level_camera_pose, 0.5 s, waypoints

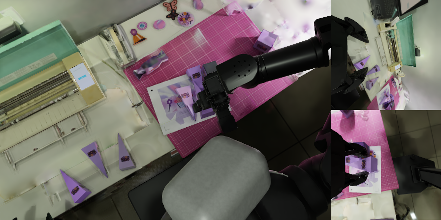R 151 1031 233, 1 100 0, -94 0 -35, 48. L -399 901 -127, -12 61 78, 99 1 15, 92. Camera 1140, 0 98 21, 100 0 0
R538758308501600500406500465048 L400725218488561578599501515092

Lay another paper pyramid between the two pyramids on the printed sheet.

R538765308501600500406501466045
